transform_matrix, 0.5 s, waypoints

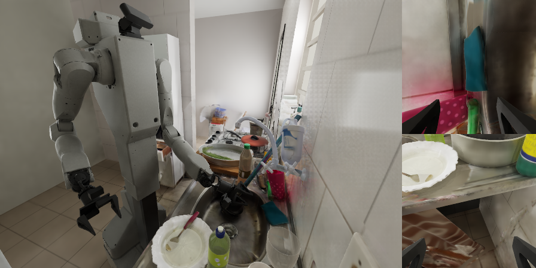R 334 -319 92, 88 7 -47, 8 -100 0, 89. L 656 171 54, 91 31 -28, -27 -8 -96, 59. Base. Head 24 58. Camera 882 -437 601, -61 72 -34, 76 65 0
right matrix: 0.469 0.078 0.880 0.334 0.040 -0.997 0.067 -0.319 0.882 0.004 -0.471 0.092; gripper: 0.089
left matrix: 0.322 -0.265 0.909 0.656 -0.947 -0.084 0.311 0.171 -0.006 -0.961 -0.278 0.054; gripper: 0.059
base: 0.000 0.000 0.000
head: 0.418 1.020

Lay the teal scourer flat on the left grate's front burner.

right matrix: 0.471 0.076 0.879 0.335 0.043 -0.997 0.064 -0.319 0.881 0.008 -0.473 0.093
left matrix: 0.324 -0.270 0.907 0.697 -0.946 -0.098 0.309 0.184 0.006 -0.958 -0.287 0.020; gripper: 0.060
base: -0.001 0.000 0.001
head: 0.417 1.021
